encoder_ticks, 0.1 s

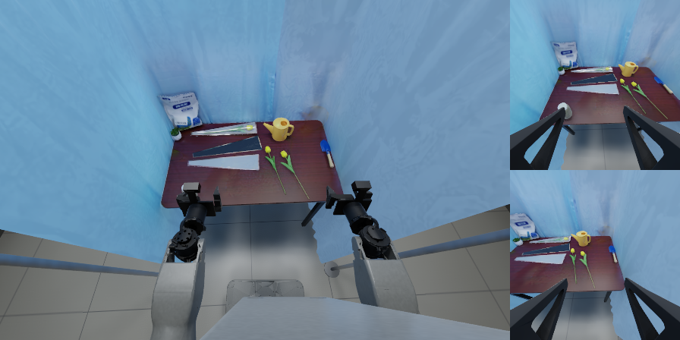R joints 30 -4 -2 125 -5 -28 1, 448 -240 371, 92 2 -38, 2 -100 -1, 89. L joints -31 3 2 -126 5 27 -1, 443 240 374, 92 0 -38, 1 -100 2, 89. Torso joints -59. Base. Head 0 60. Camera 161 59 982, 51 0 -86, 0 -100 -1
2393,2006,2022,3474,1994,1733,2057,89,1693,2085,2070,613,2103,2359,2038,89,-59,0,0,2048,2048,2727

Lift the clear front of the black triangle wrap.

2393,2006,2022,3474,1994,1733,2057,89,1693,2085,2070,613,2103,2359,2038,89,-59,9,4,2048,2048,2727
